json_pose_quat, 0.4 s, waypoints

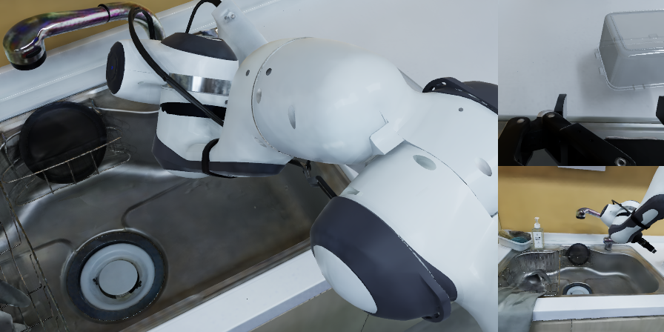R 670 -89 388, -2 -84 -53, -100 3 0, 88. Camera 91 341 1153, 50 -30 -81, -51 -86 0
{"arm": {"position": [0.670, -0.089, 0.388], "rotation": [0.346, 0.612, -0.627, 0.336], "gripper": 0.088}}

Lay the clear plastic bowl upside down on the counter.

{"arm": {"position": [0.661, -0.089, 0.397], "rotation": [0.350, 0.610, -0.627, 0.337]}}
